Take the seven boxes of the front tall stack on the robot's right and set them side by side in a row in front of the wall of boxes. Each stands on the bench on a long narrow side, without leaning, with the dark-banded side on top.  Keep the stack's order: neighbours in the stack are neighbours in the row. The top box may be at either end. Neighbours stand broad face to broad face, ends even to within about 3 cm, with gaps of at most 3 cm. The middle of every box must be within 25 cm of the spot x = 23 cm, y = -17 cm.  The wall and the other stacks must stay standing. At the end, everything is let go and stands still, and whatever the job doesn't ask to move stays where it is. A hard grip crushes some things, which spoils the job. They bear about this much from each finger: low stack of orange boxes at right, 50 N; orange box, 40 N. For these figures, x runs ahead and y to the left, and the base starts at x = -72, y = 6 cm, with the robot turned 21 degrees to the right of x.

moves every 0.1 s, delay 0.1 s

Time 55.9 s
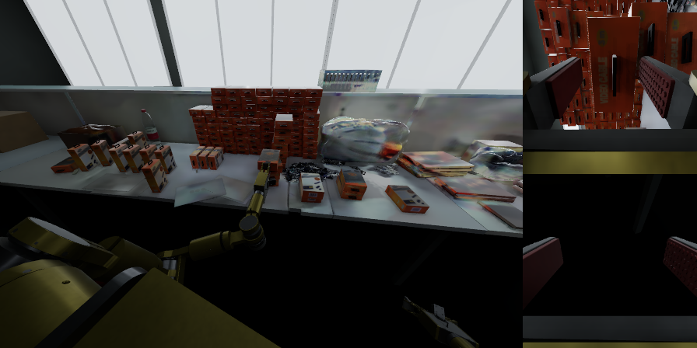C533 R660702320532567567590500456084e604645190 L508603425518499598500600501057e425633322 E525533

L504501507499495500500e521496498
L505502511499494500500
L507500512500494500500
L507499512500494500500
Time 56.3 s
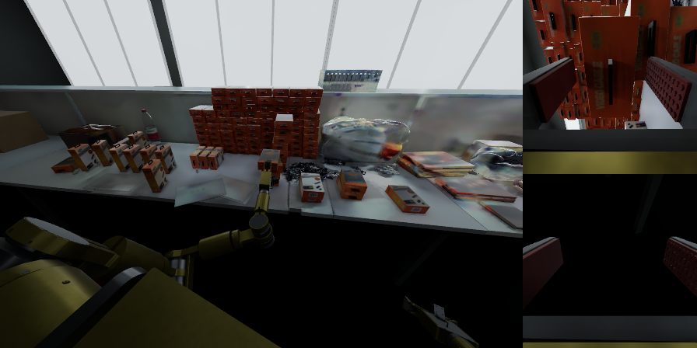C533 R660702320532567567590500456084e604645190 L510604429510500599500600500063e433631322 E525533

L507499512500496499495
L507499512500499499495
L503499507500500500492e498491514
L501499501500500500492e496493512
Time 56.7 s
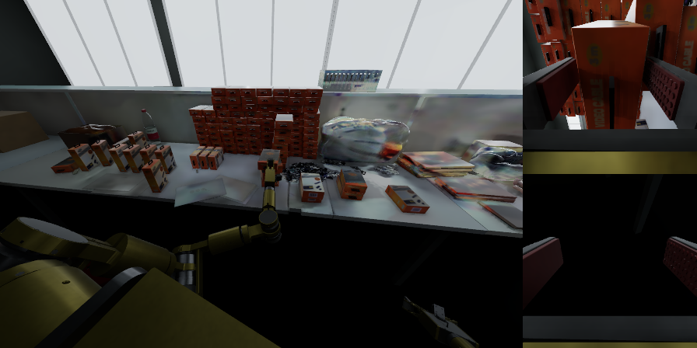C533 R660702320532567567590500456084e604645190 L512603434506499600501600501057e439628324 E525533

L500499500500500500492
L500500500500500500492
L500500500500500500492
L500500500500500500492
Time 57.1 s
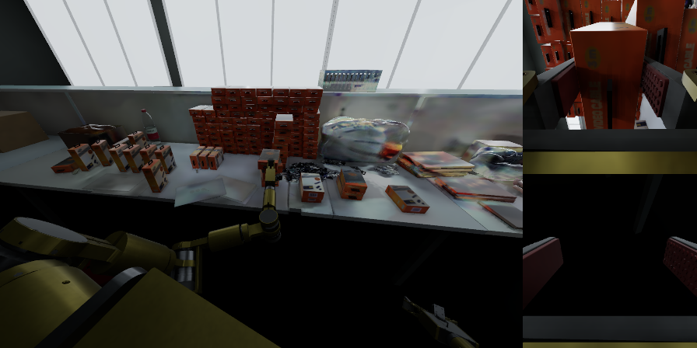C533 R660702320532567567590500456084e604645190 L512603434506499600500600501047e438626326 E525533

L501494500500500500492
L500489500500500500492
L496480500500509500506
L492474500500517500500e450503515
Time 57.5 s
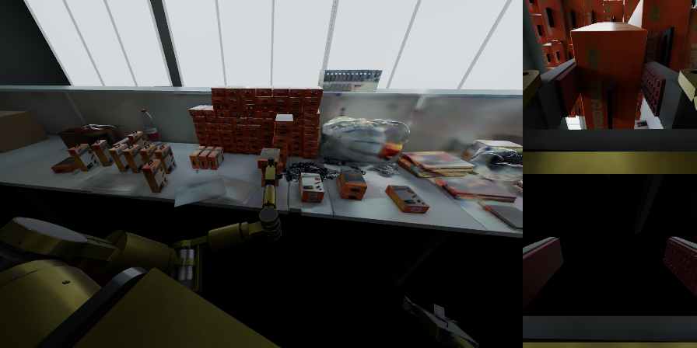C533 R660702320532567567590500456084e604645190 L513600434509500600501600500045e435626328 E525533

L483478501500518500500
L479482502500518500500
L476484504500519500500
L476484505501519501500
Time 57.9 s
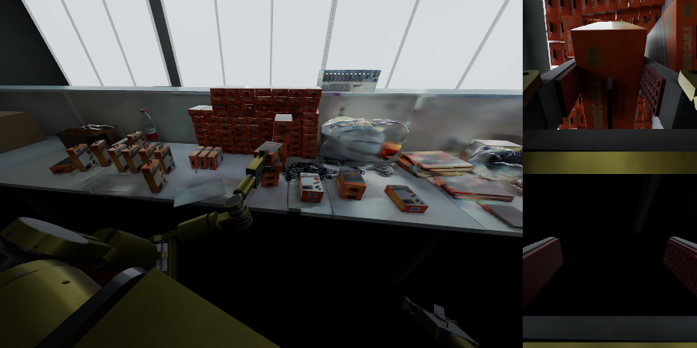C533 R660702320532567567590500456084e604645190 L507591434536500593501600499045e411625333 E525533

L484491503501510501500
L493498502
hold
hold
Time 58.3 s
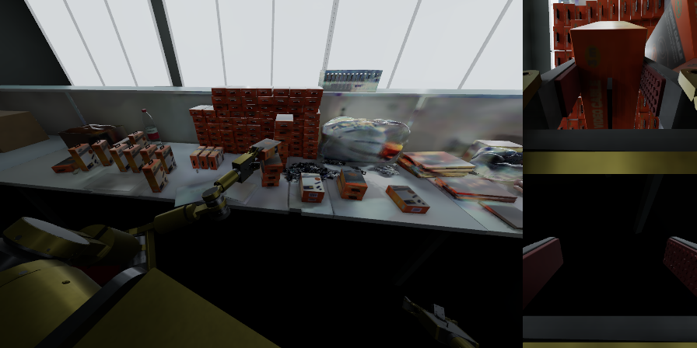C533 R660702320532567567590500456084e604645190 L501588436547500588501600500045e394620336 E525533

hold
L498500504499499499500e502500500
L491499517497497494500e504501500
L482497533494495487500e507502499
L470497547491493481500e510504498
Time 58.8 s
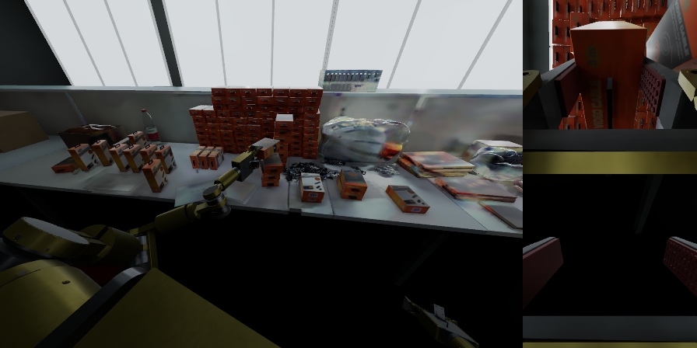C533 R660702320532567567590500456084e604645190 L499588441545500589507600496045e395621336 E525533

L459500557489492476500e513505497
L449506563487491471500e516505496
L440514564485489467500e518506495
L433522560485489464500e520505495
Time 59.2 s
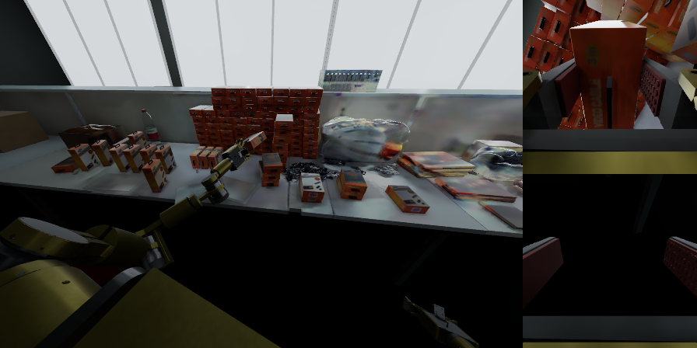C533 R660702320532567567590500456084e604645190 L480589465533501594546587483045e401623334 E525533

L431532553485489462500e520506494
L433541544485489461500e521505494
L440546533487490462500e521504493
L448548523488491466500e519504493
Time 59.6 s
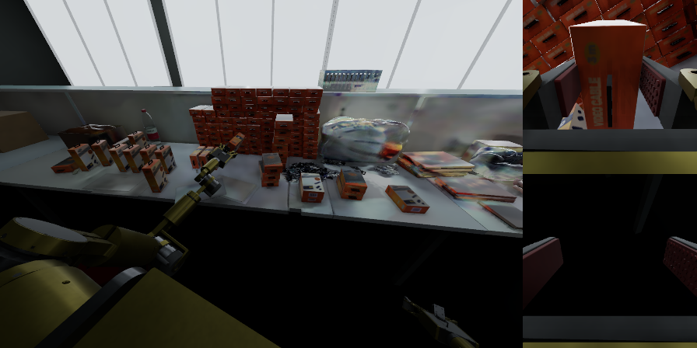C533 R660702320532567567590500456084e604645190 L452604486520506598588542479045e409625332 E525533

L459544514490492471500e516503495
L471535508493494478500e512502496
L485521503497497487500e507501497
L495507501499499495500e503500499
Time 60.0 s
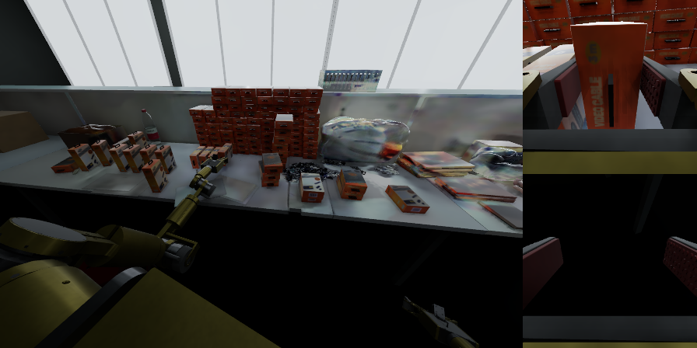C533 R660702320532567567590500456084e604645190 L436621491514513598599503486045e415626330 E525533

hold
hold
hold
hold
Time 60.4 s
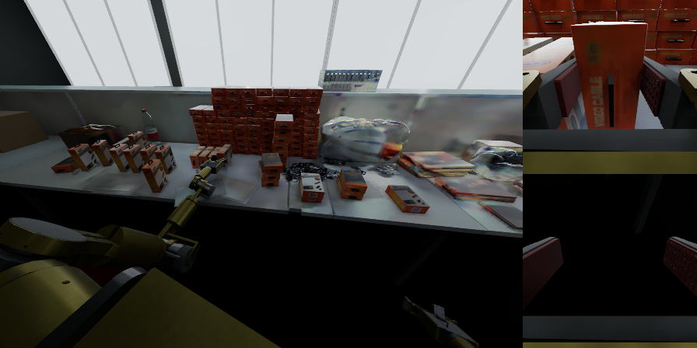C533 R660702320532567567590500456084e604645190 L435622491513513598599500486045e416626330 E525533

L499506501
L498512501
L499514500
L499514500
L499511500
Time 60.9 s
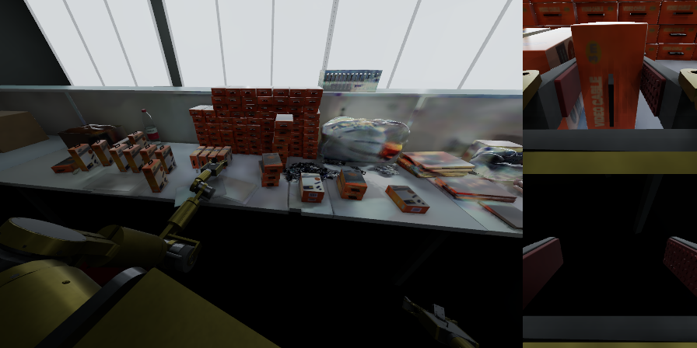C533 R660702320532567567590500456084e604645190 L435627492514513598599500486045e417627329 E525533

L498508501
L499506501
L500503500
L500502499499499500514
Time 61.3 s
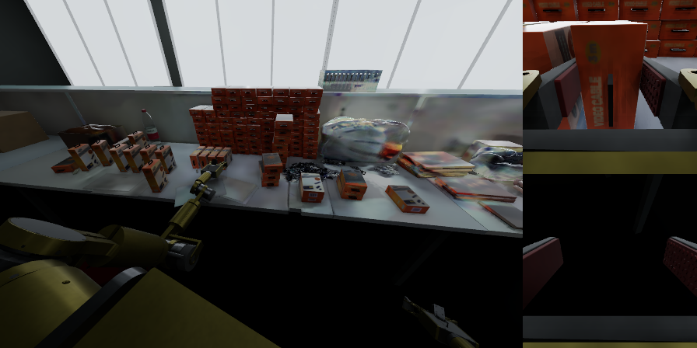C533 R660702320532567567590500456084e604645190 L434629492514512598599500486045e419627329 E525533

L500501499499499500507
hold
hold
L497487480
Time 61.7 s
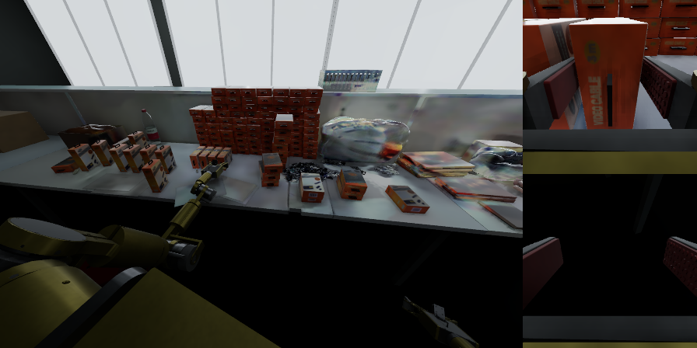C533 R660702320532567567590500456084e604645190 L435630492513513598599500487053e418628328 E525533

L494474460
L495472451500501501495
L494471451500501500495
L509470456500500500492
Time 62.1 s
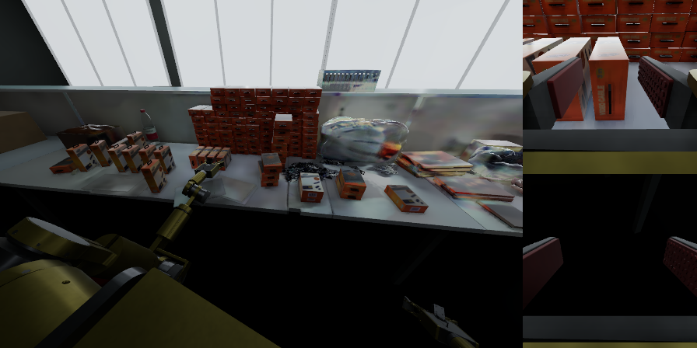C533 R660702320532567567590500456084e604645190 L432619476513513598599500487049e410634319 E525533

L524470460500500501494
L518482477501500500495
L506496494
hold
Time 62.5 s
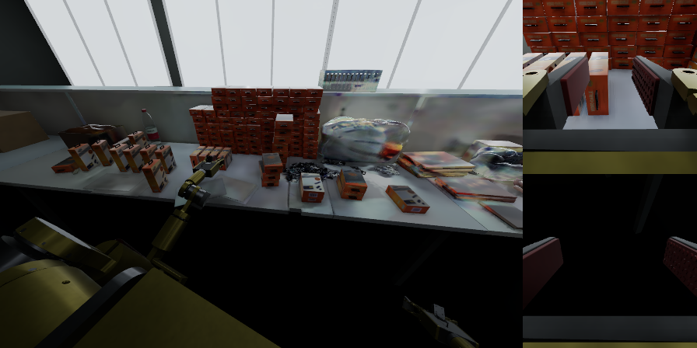C533 R660702320532567567590500456084e604645190 L438609463513512598599500487040e411637312 E525533

hold
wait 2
L503502499500501502500e498500500
L511507496500502508500e500501498
L522514492500503516500e505503495
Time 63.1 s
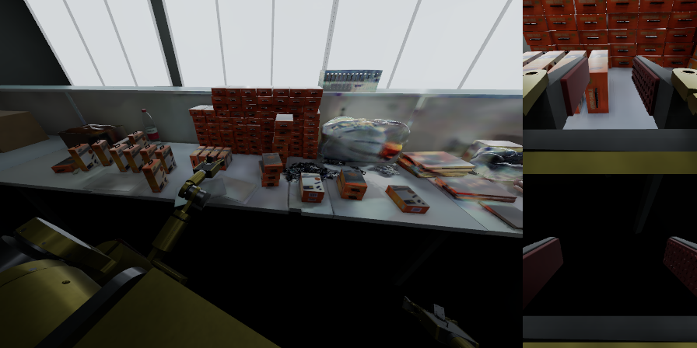C533 R660702320532567567590500456084e604645190 L439610463513512598599503486040e411638312 E525533

L534519487501504523500e508504492
L543522482502505529500e510505489
L551522477504507533500e512506486
L557518471506508535500e513506484
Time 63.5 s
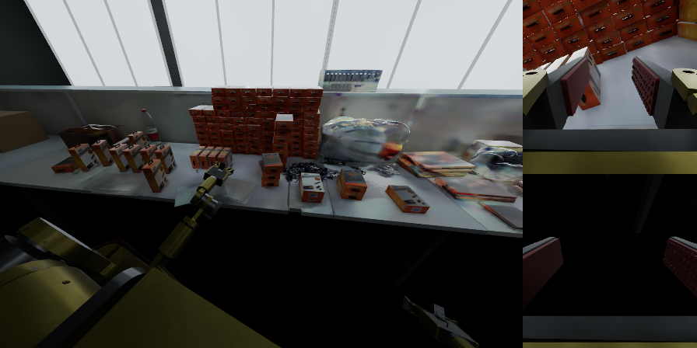C533 R660702320532567567590500456084e604645190 L454617457514515598589541481040e415639308 E525533

L561515466507509537500e514506483
L564509462509509537500e515505483
L564501460511509534500e515505483
L562495458512509532500e515504483
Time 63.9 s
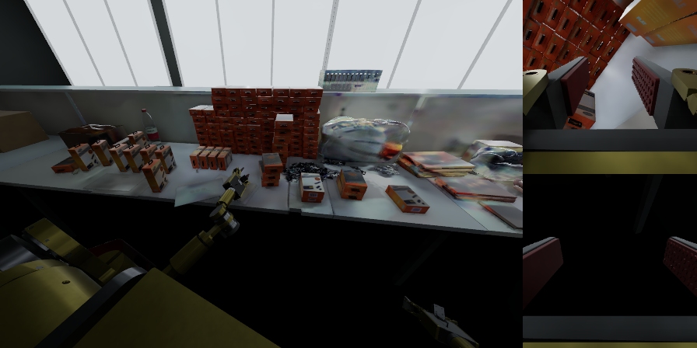C533 R660702320532567567590500456084e604645190 L480621442519511598551584481040e420642301 E525533

L556490457513508528500e514503483
L550488459512507524500e512502485
L541488465510505520500e510501488
L530489473508503514500e508501491
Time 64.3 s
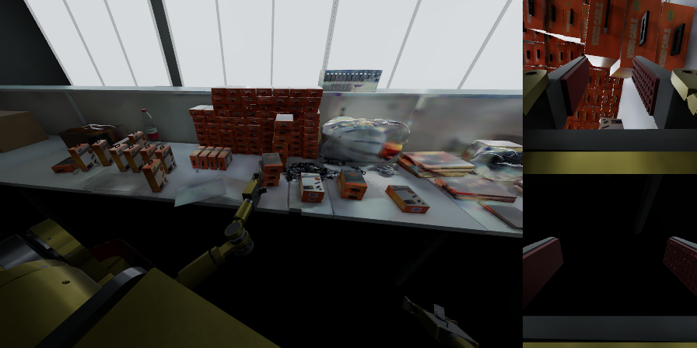C533 R660702320532567567590500456084e604645190 L503617425526503597511599494040e426643295 E525533

L517493484505502507500e504500494
L506498494502501502500e501500498
hold
hold
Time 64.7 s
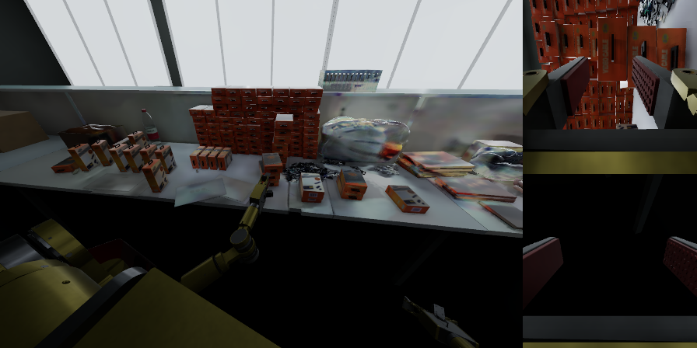C533 R660702320532567567590500456084e604645190 L509615420528499596501600500040e428643293 E525533

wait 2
L503500505500497500495
L507500510500495500495
L508499512500494500492e511492525
L507499513500494500492e508491530
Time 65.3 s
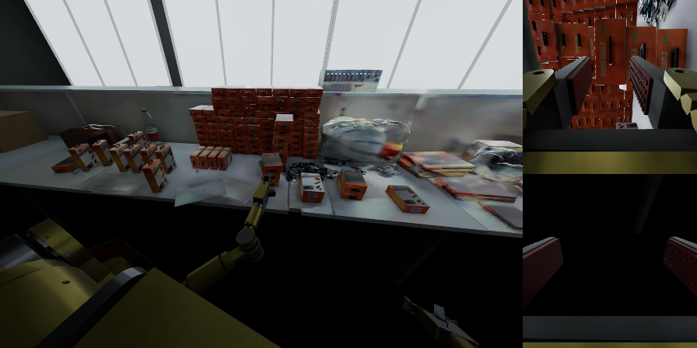C533 R660702320532567567590500456084e604645190 L511615422523500597500600500034e432642295 E525533

L509497512501495501492
L508499512500495500492
L508499512500494500492e514488523
L508499512500494500493e512485528
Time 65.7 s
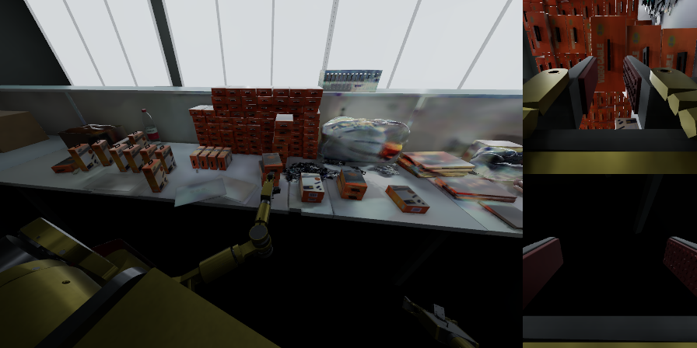C533 R660702320532567567590500456084e604645190 L514616427515500599500600500022e438638304 E525533

L509498512501495500500
L507499512501494500500
L505498512500497500500
L503497514e498488524
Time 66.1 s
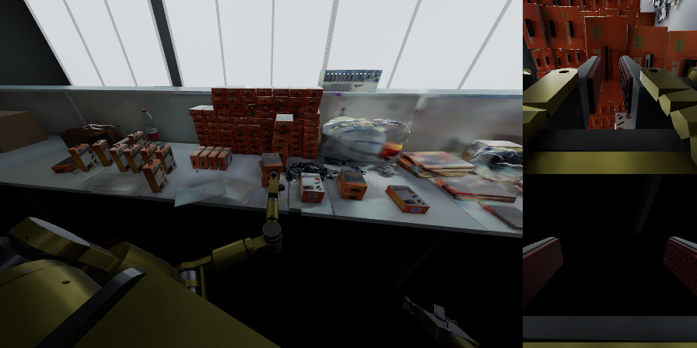C533 R660702320532567567590500456084e604645190 L517616432507500600500600500016e443632312 E525533

L501499514e494488528
L501497508501500501495
L500498502501500500495
L500500500500500500493
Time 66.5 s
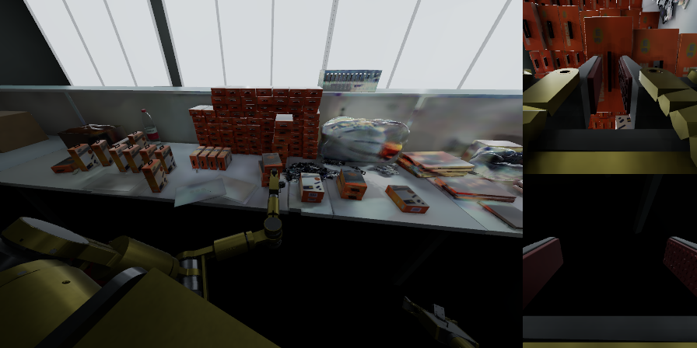C533 R660702320532567567590500456084e604645190 L517615436507500600500600500013e443629319 E525533

L500500500500500500495e496495511
L500499500500500500495e495494513
L500498501
L496501496500503500500
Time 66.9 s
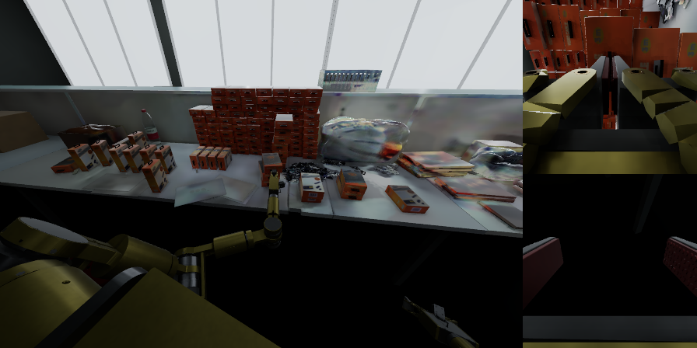C533 R660702320532567567590500456084e604645190 L517615437506499600500600501001e440628322 E525533

L492500491500507500500
L490502490500508500500e462509506
L493502493499505500500e473503508
L493502493499506501500
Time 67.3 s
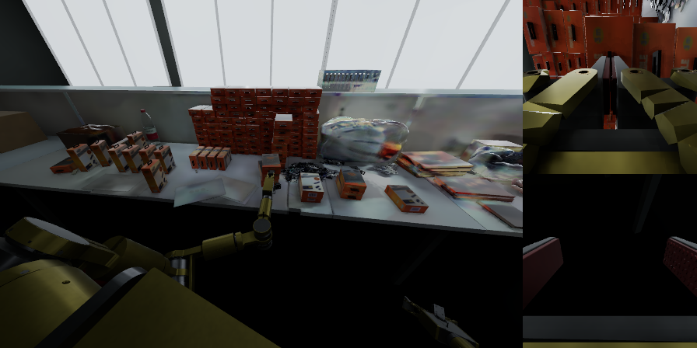C533 R660702320532567567590500456084e604645190 L514615434514499599501600501001e431632321 E525533

L492502490500508500500
L490504489500508500500
L494504492499505501500
L495504492499506501500
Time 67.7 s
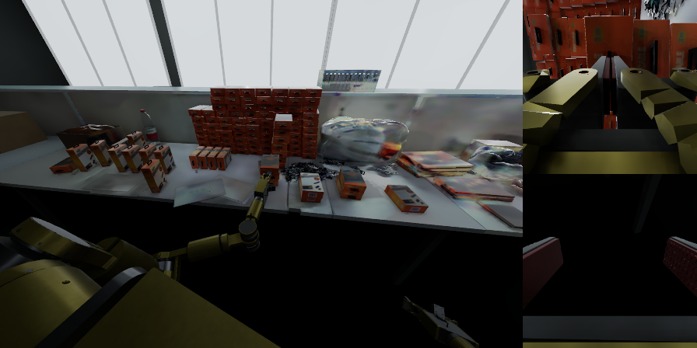C533 R660702320532567567590500457084e604645190 L510615430524499597501600501000e418634322 E525533

L494504490499508500500
L491505489499508501500
L494505492499506501500
L498505497499502500540
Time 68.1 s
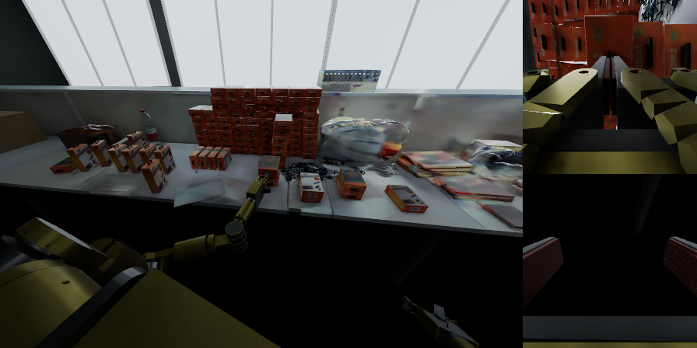C533 R660702320532567567590500457084e604645190 L507615427534499594500600501000e408634321 E525533

L501505499499501500540
L502505498498501501540
L501506498498500501535
L502505500499495500523
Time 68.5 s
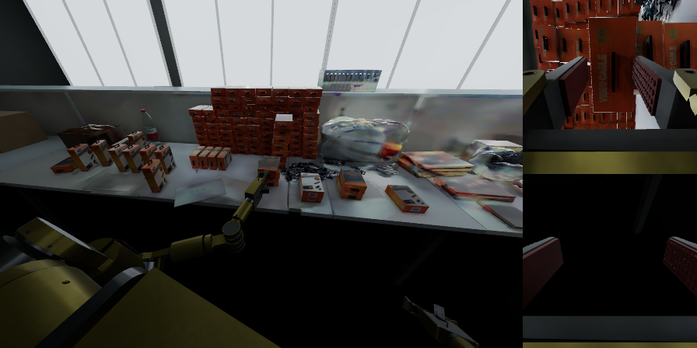C533 R660702320532567567590500456084e604645190 L507615426535499593500600501047e407634321 E525533

L501503503499490500513
L506501506499489500500
L508501509499488500500
L507500507500492500500
